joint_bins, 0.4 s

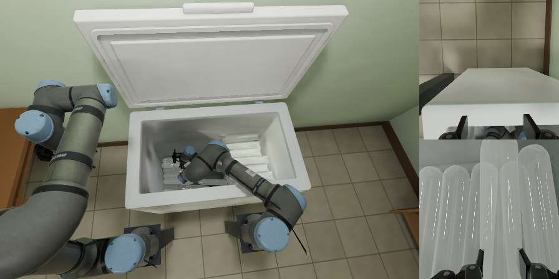R joints -48 -201 -53 -5 104 -44, 525 119 102, -4 30 -95, 100 -4 -5, 38. L joints 93 -79 95 74 90 92, 351 409 910, 0 0 -100, 100 0 0, 64. Camera 78 1 1688, 38 -9 -92, -11 -99 5

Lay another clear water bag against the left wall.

128 119 142 123 128 128 1 128 128 128 128 128 128 186
